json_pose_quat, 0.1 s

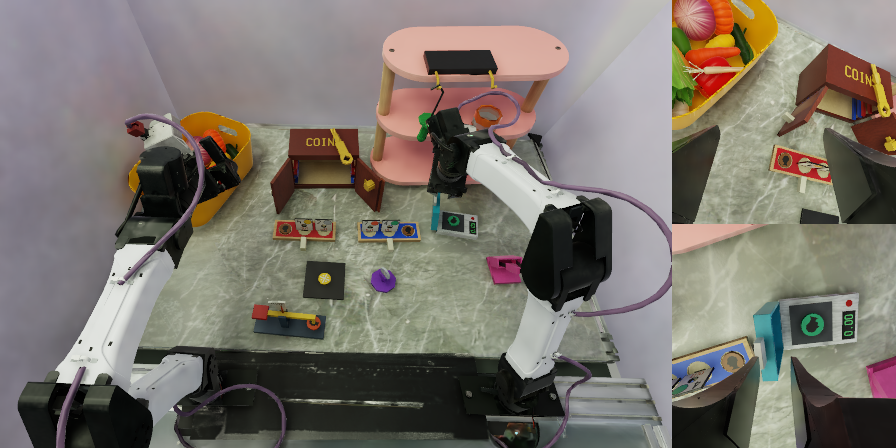R 427 -204 132, 50 -19 -84, -24 -97 8, 26. L 356 299 264, 94 5 -33, 18 -91 37, 85. Camera -144 44 846, 55 1 -83, 2 -100 1
{"right": {"position": [0.427, -0.204, 0.132], "rotation": [0.071, 0.954, -0.106, 0.270], "gripper": 0.026}, "left": {"position": [0.356, 0.299, 0.264], "rotation": [0.099, 0.795, 0.183, 0.570], "gripper": 0.085}}

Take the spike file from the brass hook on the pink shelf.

{"right": {"position": [0.425, -0.196, 0.164], "rotation": [0.046, 0.926, -0.100, 0.362], "gripper": 0.033}}
